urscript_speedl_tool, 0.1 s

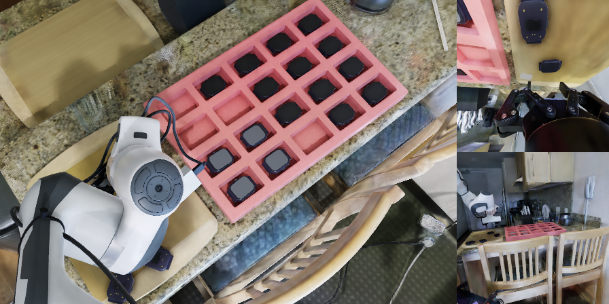R -222 770 274, -40 83 40, -71 -1 -70, 76. Camera 848, 0 94 35, 100 0 0

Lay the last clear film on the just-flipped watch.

speedl(in_tool([-0.043, -0.053, 0.028, 0.10, 0.68, 0.26]), a=5)
rq_move(40)
